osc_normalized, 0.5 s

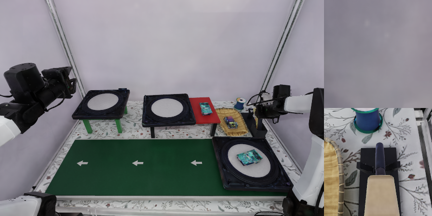R 494 -492 98, 69 -2 -72, -4 -100 -1, 21. L 359 354 404, 100 -7 -2, 2 0 100, 41. Camera -200 -4 667, 80 3 -60, 2 -100 -2

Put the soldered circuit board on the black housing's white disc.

[-0.008, -0.004, 0.014, 0.000, 0.002, 0.002, -0.31, 0.000, 0.000, 0.000, 0.000, 0.000, 0.000, 0.07]
